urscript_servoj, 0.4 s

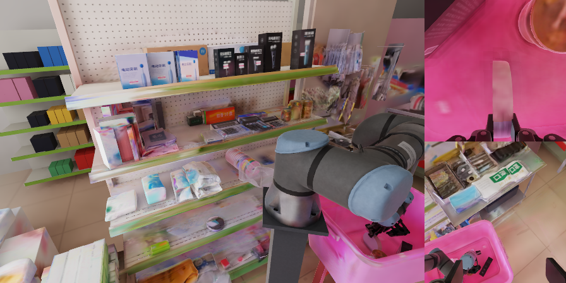R joints -71 -53 -113 -78 81 16, 373 -358 108, 46 0 -89, 1 -100 1, 88. L joints -131 -183 -72 -9 99 120, 427 -194 -792, 17 6 -98, -33 94 0, 21. Camera -504 397 146, 88 22 -43, 23 -97 -5
servoj([-1.2419, -0.9322, -1.9668, -1.3585, 1.4158, 0.2725]) # right
rq_move(0) # right
servoj([-2.2876, -3.1952, -1.2624, -0.1627, 1.7238, 2.0936]) # left
rq_move(195) # left

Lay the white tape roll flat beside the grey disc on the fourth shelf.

servoj([-1.2434, -0.9812, -1.9701, -1.3861, 1.4336, 0.2803]) # right
servoj([-2.2875, -3.1470, -1.3121, -0.1613, 1.7238, 2.0936]) # left
rq_move(255) # left
